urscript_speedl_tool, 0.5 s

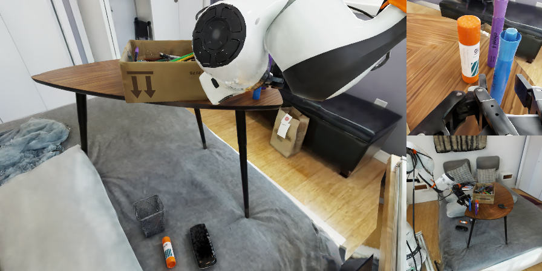R 150 222 534, 39 47 79, 89 0 -45, 35. Camera 275, 2 60 80, 100 -2 0

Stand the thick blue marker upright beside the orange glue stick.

speedl(in_tool([0.014, 0.002, -0.080, 0.00, 0.00, 0.00]), a=5)
rq_move(126)
